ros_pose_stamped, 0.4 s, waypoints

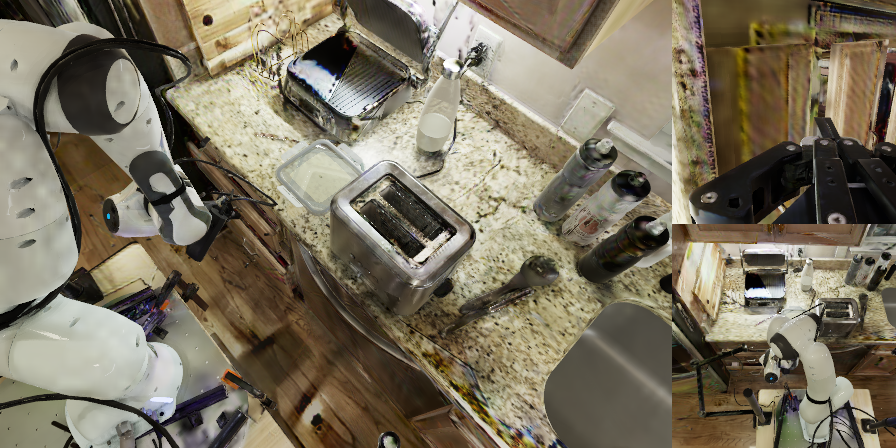R 363 234 -69, 67 -2 -75, -75 1 -67, 0. Camera 196 -345 872, 32 35 -88, 73 -68 0
pose: {position: {x: 0.3626, y: 0.2344, z: -0.0690}, orientation: {x: -0.653, y: 0.668, z: -0.257, w: 0.246}}
gripper: {position: 0.0002}

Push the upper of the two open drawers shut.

pose: {position: {x: 0.3716, y: 0.2447, z: -0.1836}, orientation: {x: -0.659, y: 0.669, z: -0.246, w: 0.242}}
gripper: {position: 0.0000}
